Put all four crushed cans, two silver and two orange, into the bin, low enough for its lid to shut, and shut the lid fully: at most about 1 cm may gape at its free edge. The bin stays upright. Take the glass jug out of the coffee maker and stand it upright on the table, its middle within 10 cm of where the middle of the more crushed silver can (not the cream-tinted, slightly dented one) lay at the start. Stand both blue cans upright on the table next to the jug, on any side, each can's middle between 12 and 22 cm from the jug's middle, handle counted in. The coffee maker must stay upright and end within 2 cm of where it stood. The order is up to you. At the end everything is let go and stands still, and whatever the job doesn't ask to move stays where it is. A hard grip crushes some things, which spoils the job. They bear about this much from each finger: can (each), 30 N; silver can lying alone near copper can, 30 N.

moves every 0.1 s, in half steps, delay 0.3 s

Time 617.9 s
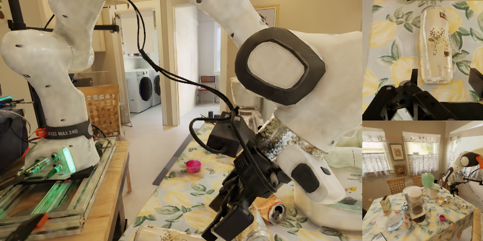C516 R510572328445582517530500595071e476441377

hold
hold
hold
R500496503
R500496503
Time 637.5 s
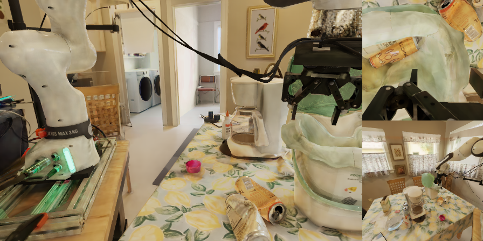C516 R569537359505597522410495543072e462426382

R412512521471478494500
R416520531469474495500
R421528534468472496500
R426544543463468498500
R433556554463466500500
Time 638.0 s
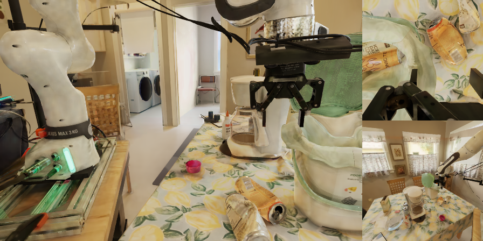C516 R555540362506600504404505528072e451418388

R448564559465464499500
R459568560466464501500
R472546543477476499500
R484554543477476499500
R493556538477474499500
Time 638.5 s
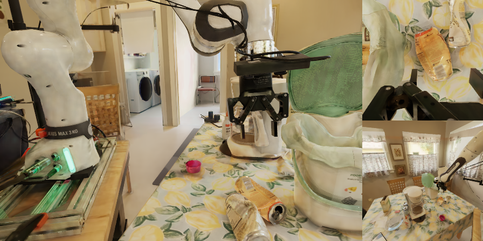C516 R545551370506598482400506502072e449417392

R495552534482478497500
R498554537486478499500
R498550534486480499500
R499544530487482498500
R504538529489484496500
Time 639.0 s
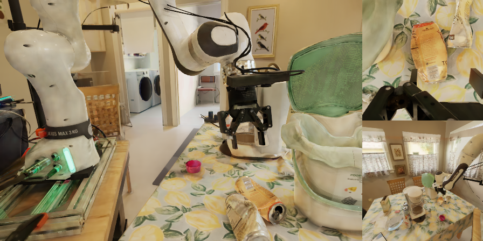C516 R544560377508595469401503484072e453419395

R505530524492488497500
R507524520495490497500
R506522519495492497500
R506522519495492497500
R505522517495492497500
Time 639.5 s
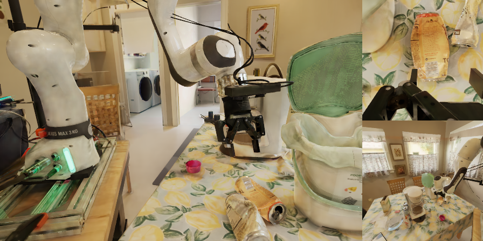C516 R543567380510592463404500473072e458421397

R503522519495492497500
R503518516496494495500
R502514514
R502508511
R502506511
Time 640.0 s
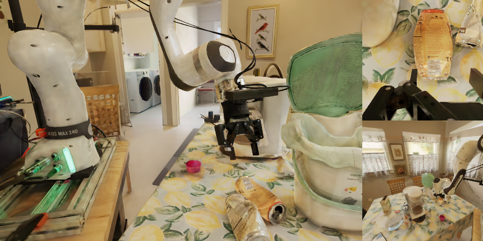C516 R544570382512591460405498468072e460423398

R502504511
R502504511
R501504510
R498504507
R497502503
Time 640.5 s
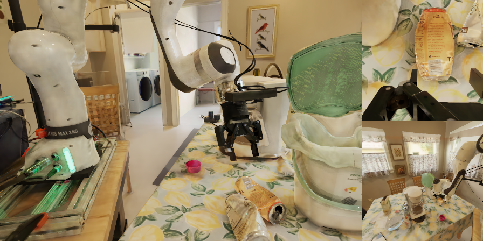C516 R544570382513590459405499467072e461424398

R496502501
hold
R496500501
R496500501
hold
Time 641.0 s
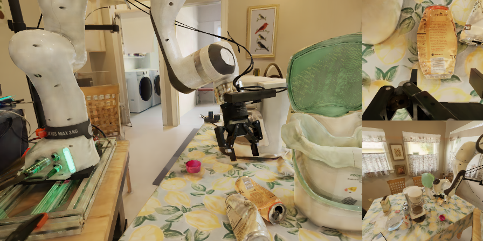C516 R544571383514591460405500467072e462424399

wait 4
R502522496500502500516
R502546490500502500516
R504572486500504500514
R507584486500504503505
R514582488
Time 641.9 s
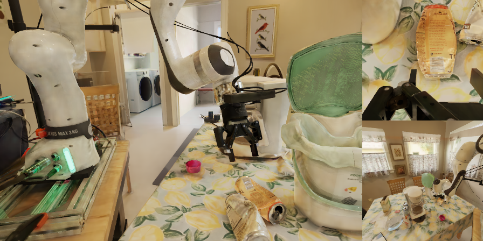C516 R544572383514591460405501468083e463425399

R521572490
R525560492
R523548493
R522540494
R520530496
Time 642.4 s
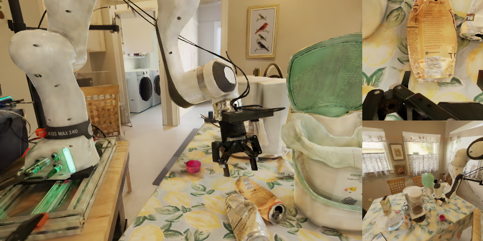C516 R542585381512591460405499470088e471431399

R519526494
R517526495
R517526495
R517528495
R516522497
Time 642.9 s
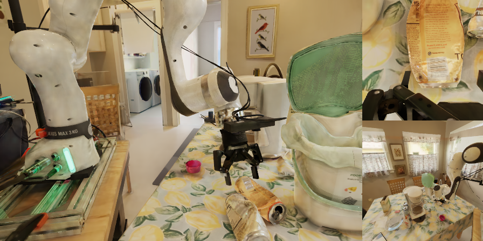C516 R543590380512591460405499470088e475435399

R516516497
R516512497
R514508498
R514506498
R514506498
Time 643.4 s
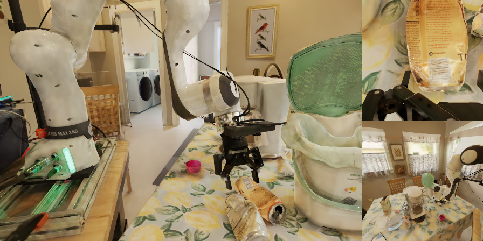C516 R543593380512591460405499470088e477437400

R511506498
R507506499
R503504500
hold
hold
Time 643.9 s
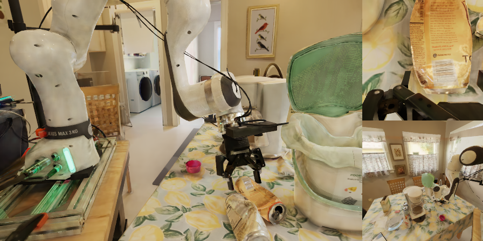C516 R545593380512591460405499469088e477438400

hold
hold
R499498498500500500482
R500498500500500500482
R500498500500500500484
R500498500500500500494
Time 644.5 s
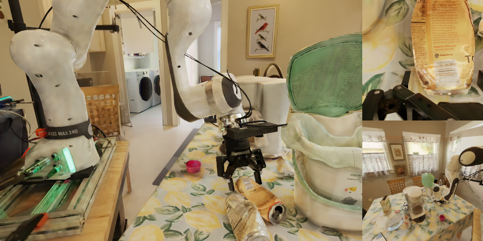C516 R545594380512591460405499469086e478439400

hold
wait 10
R498498501500500500506
R498498501500500500506
R498498501500500500505
hold
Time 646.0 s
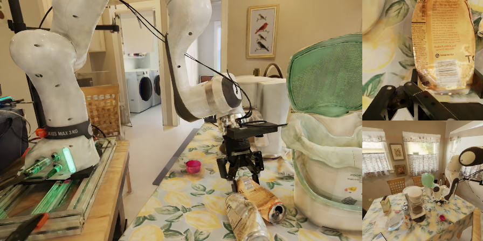C516 R545594380512591460405499469071e478439400

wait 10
R497500500500500500493
R497500500500500500493
R499500498500500500494
hold
hold
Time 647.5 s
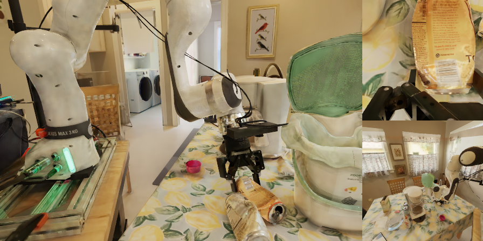C516 R545594380512591460405499469070e477438400

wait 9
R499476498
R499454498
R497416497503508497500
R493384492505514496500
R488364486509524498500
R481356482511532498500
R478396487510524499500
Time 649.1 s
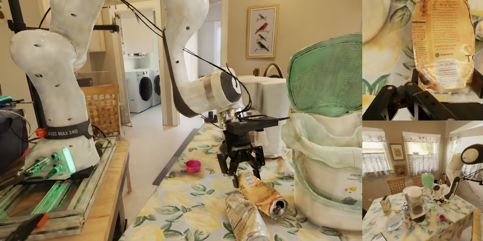C516 R546586379514591460404503473069e473433399

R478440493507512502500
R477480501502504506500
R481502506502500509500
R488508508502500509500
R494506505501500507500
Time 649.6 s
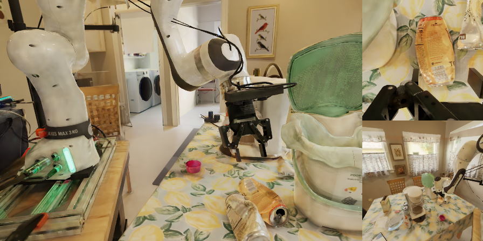C516 R546567376513592462401509488069e460423396

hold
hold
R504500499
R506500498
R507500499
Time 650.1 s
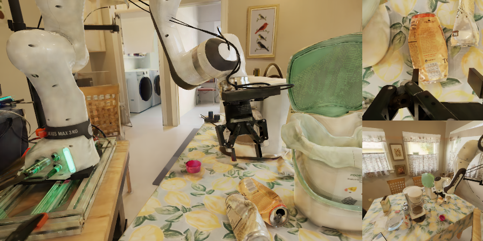C516 R543568377509592463401505488069e459422396

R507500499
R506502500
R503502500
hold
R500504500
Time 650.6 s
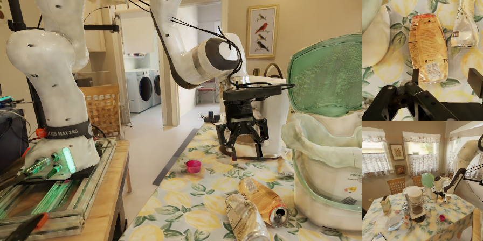C516 R544567377509592463401505488069e460422396

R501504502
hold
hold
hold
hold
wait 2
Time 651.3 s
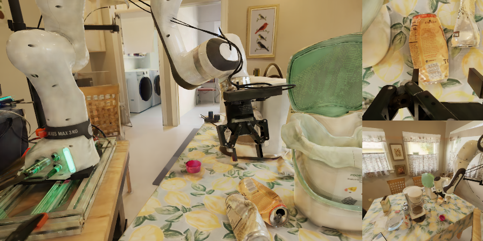C516 R544568377509592463401505488069e460423396

R501504504493498498520
R501508507485496498520
R503514513470492497518
R507518517461490495508
R511522519455490494500
R516526518454490493500
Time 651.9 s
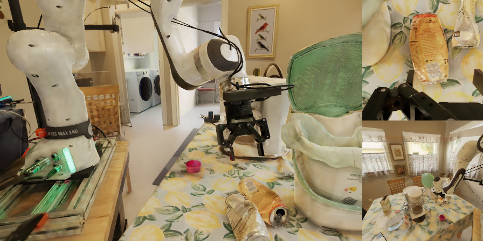C516 R544569378510590458401504485088e461424398

R519540507458490492500
R521552497464492492500
R521568484473494494500
R521572476483496493500
R522564473489498494500
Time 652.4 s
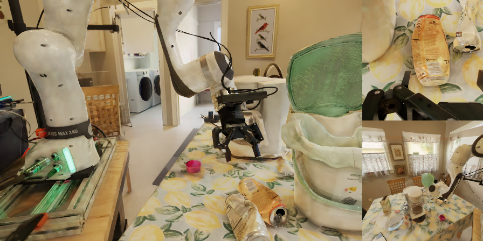C516 R544574383514576437403499477088e468429406

R519554473493498492500
R518544479496498493500
R517536486499498493500
R515532490499498493500
R513526494502498493500
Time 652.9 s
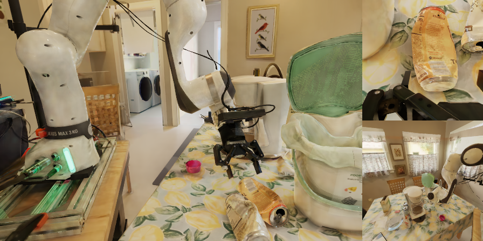C516 R545586379515571431403497476088e476438410

R512524495502498493500
R510522494502498493500
R510522494502498493500
R509522492502498493500
R510518494503498495500
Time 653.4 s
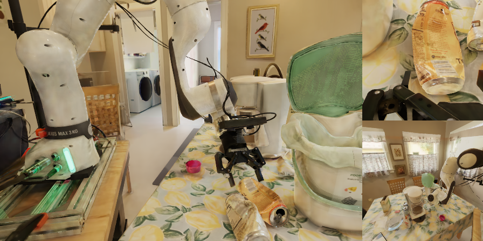C516 R546590378515570431403497476088e480442410

R509514495503498495500
R509508498503498495500
R507506496503498495500
R506504498503498495500
R506504498503498495500
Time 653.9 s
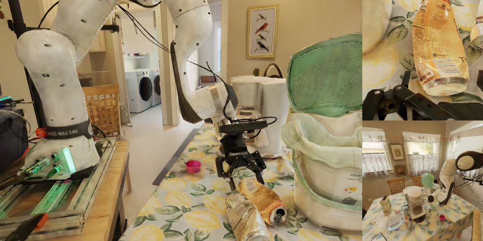C516 R546593377515570431403497476088e481444411

R505502496
hold
hold
hold
R497500503
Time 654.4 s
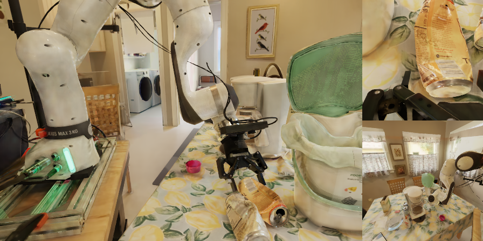C516 R548593376517571432403500476088e481444411

R497500503
hold
hold
hold
hold
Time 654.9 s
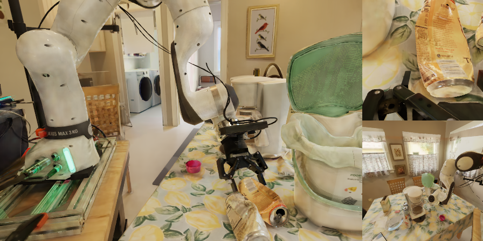C516 R548593377518571432403500475088e481444411

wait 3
R500498500500500500480
R500498500500500500480
R500498500500500500482
R500498500500500500492
hold
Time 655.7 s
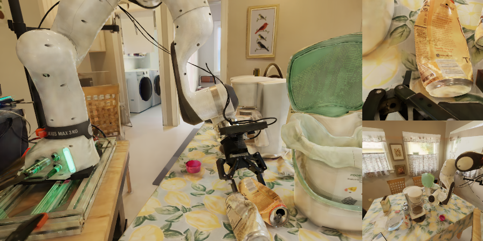C516 R547593377517571432403500475076e481445411

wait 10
R500498500500500500506
R500498500500500500506
hold
hold
hold
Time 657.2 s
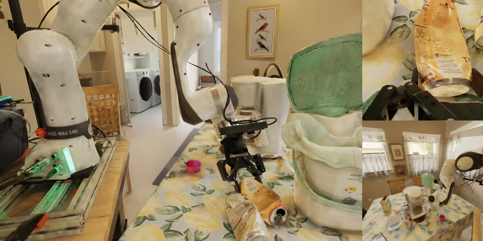C516 R547593377517571432403500475074e481444411

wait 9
R500500500500500500492
R500500500500500500492
R500500500500500500494
hold
hold
hold
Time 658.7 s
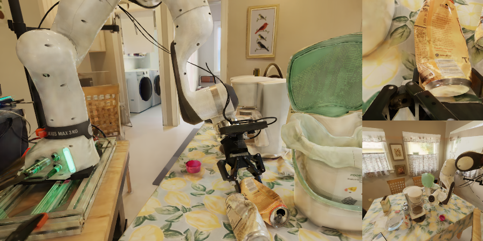C516 R547593377517571432403500475067e480443411

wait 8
R499476498
R497450500
R490410498504500502500
R480378496507498505500
R464354483512500511500
R451342474518502514500
R456382477515502514500
R465428488511500509500
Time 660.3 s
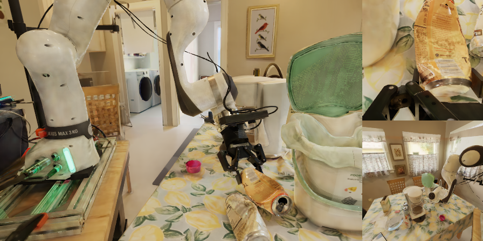C516 R548580377518572433403501475067e474435408

R474472501507498508500
R484500509505498506500
R491510511505498506500
R498508507504500505500
R503506503
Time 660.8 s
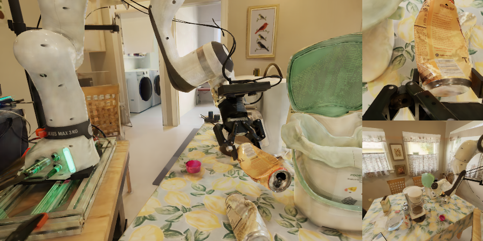C516 R542565373515576437403499476067e461423403

R506504500
R507502499
R507502499
R507500499
R506500500
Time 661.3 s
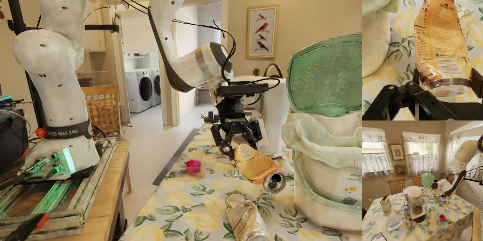C516 R541566374513577438403497476067e461423402

R504502502
hold
hold
hold
hold
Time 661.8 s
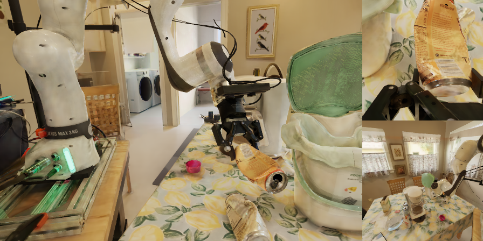C516 R542565374514578438403497475067e460423402

R497460481507502505500
R491414463512504511500
R498374443521504511500
R502346429525500510500
R514342422529494509500
R521350421532490509500
R536364423533486508500
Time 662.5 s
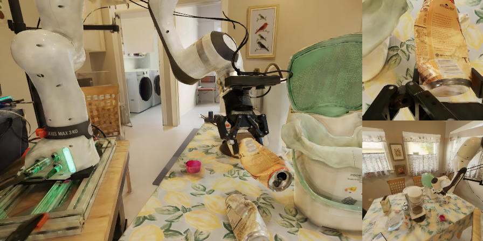C516 R544555368507584446403493478067e455420399

R550376427531484508500
R561382439529482509500
R568384451528482510500
R566400466525484510500
R564416476521486508500
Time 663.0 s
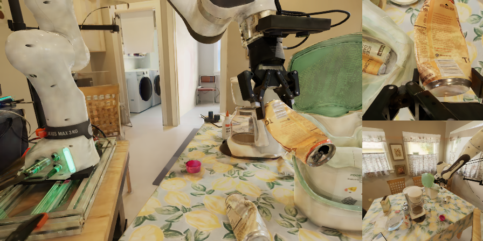C516 R553528353507594466405496469067e444415393

R543454486512490508500
R525484492507496508500
R510502496502498506500
R502508499501500507500
R497504500
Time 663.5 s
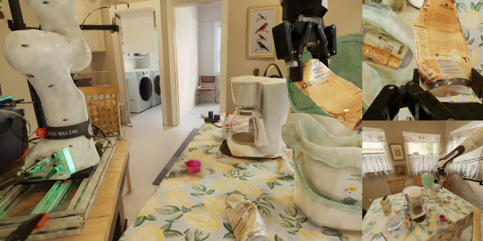C516 R563512348507597479408499461067e446416391

R494500500
R496496501
R497496500
R498498501
hold
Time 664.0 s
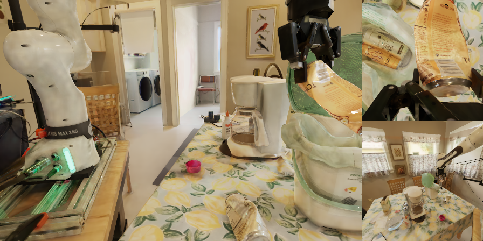C516 R564513347505598479408496461067e448417391

hold
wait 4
R515500508509496498500
R532500515517494495500
R554500522529490493500
R569500522536488492500
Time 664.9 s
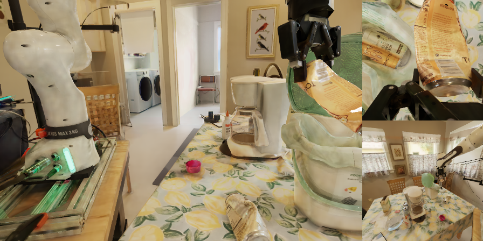C516 R564513348505598481408496460067e449417391

R578500522540486491500
R582502521543484492500
R582510524544484493500
R579516526544484493500
R576536526544484493500
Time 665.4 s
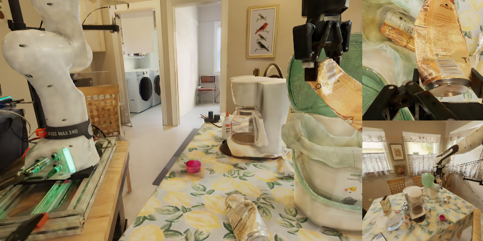C516 R574513355510599505412512454067e456421388

R575552525542486493500
R557548514529490496500
R549560507521490497500
R545566506519490497500
R542570506517492495500
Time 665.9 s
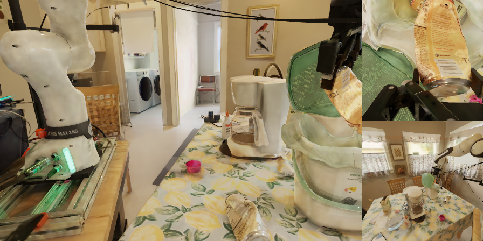C516 R586519362513593533417529452067e467430382

R541578501516492497500
R540584497513494497500e542572450
R540582494510494496500e539572450
R539576490507496496500
R535566482
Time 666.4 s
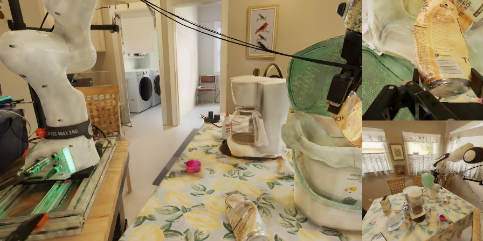C516 R593533366511589544421535450067e475441376

R534556484
R529546485
R525534486e512538474
R521528484e508534472
R518524484
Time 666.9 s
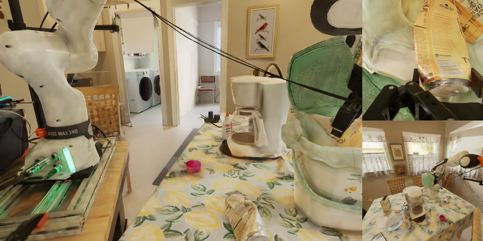C516 R597545367511586550422539450067e481450371

R517522483497506500500
R517522483496506501500
R518522487496506501500
R516522488496506501500
R514516488494506502500
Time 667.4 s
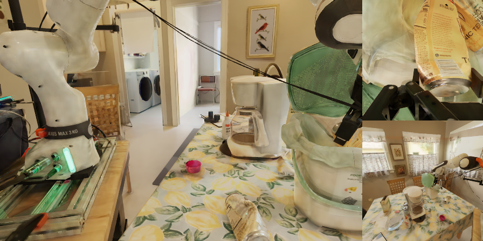C516 R599549367511586550424540448067e482455368

R509512486494506502500e500514484
R508506488494506502500e498508486
R508504488496508501500
R508504485496508501500
R505504485494508502500
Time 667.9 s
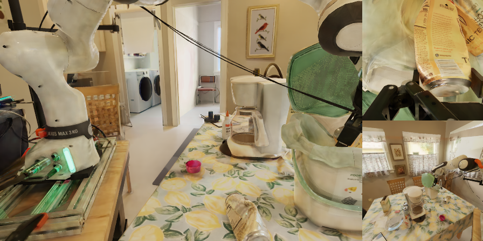C516 R600551367511586550424539448067e483458368

R505504490496506501500
R503502495
hold
hold
R498502501500500500513
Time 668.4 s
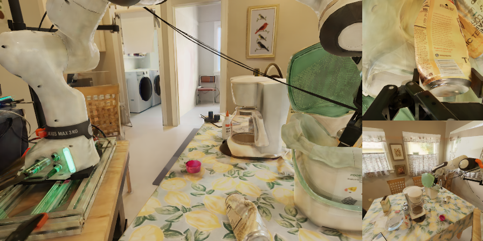C516 R601551366512587548422538450067e483458366

R498500501500500500513
R498500501500498500511
hold
hold
hold
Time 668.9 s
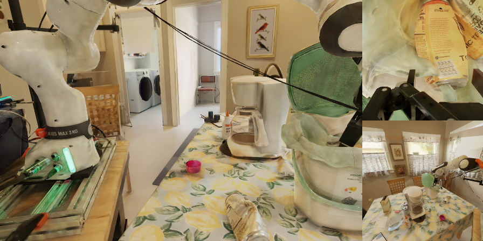C516 R602552365512587548422538450080e483458366

hold
hold
hold
hold
hold
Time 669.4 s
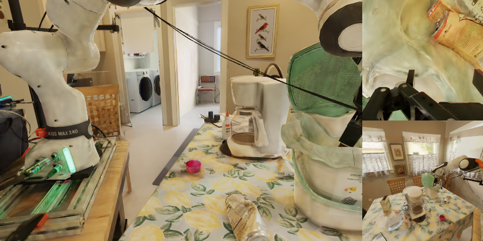C516 R602552365512587548422538450079e482458366

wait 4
R495476491
R494452481
R481424466498502501500
R467404457494504502500
R439412461490510506500
R414430469484514512500e429390507
R406456481483516514500e428392512
R394478492481520514500
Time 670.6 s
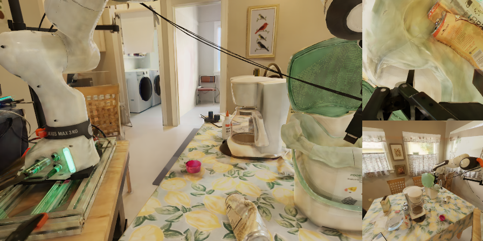C516 R600541360513587547423538450079e480454366

R388490497479524513500
R380498499476526513500
R399496500479522510500
R395496496478522508500
R390496493477524507500
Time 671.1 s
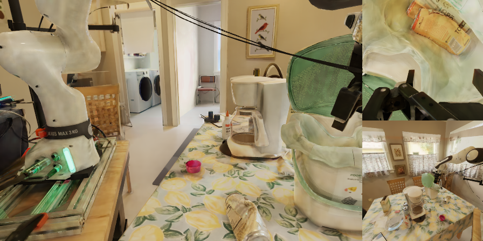C516 R587537357510592537416528453079e471440367

R379496489475526508500
R400494492481522506500
R398498493480522504500
R395504496478524506500
R385510497476526505500
